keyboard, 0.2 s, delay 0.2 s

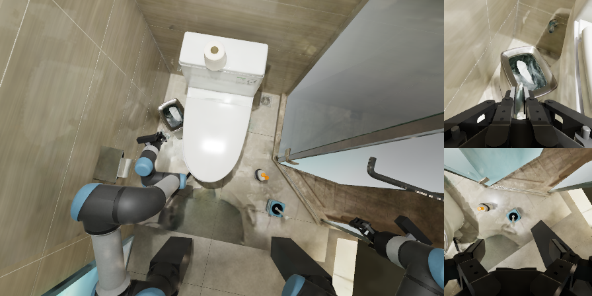R 468 742 -199, 0 100 0, 66 0 -75, 85. L -355 1178 220, 0 74 68, 98 -14 14, 9. Camera 1642, 0 99 12, 100 0 0

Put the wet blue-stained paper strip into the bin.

L> a2 r4 w9 k1 q2 x9
